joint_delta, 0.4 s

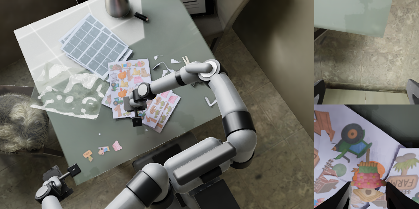R joints -71 10 -97 -85 -16 3 -57, 361 67 46, 0 -1 -100, 34 94 -1, 37. L joints -67 99 -96 -96 -2 -7 -43, 192 500 108, 0 0 -100, -99 -15 0, 87. Camera 33 128 1391, 21 -11 -97, -46 -89 0

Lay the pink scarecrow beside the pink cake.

R475509506476511502495489 L500500500500500500500501
